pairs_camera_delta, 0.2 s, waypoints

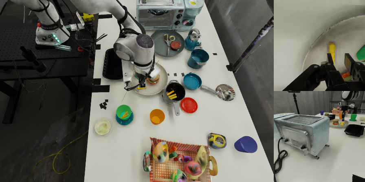R 24 -43 910, -3 45 89, -10 -89 44, 28. Camera 844, 1 -45 -89

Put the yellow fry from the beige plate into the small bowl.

position x=+10 y=+15 z=+19 rotation rx=-0.4 ry=+1.1 rz=-0.3 grip=+1
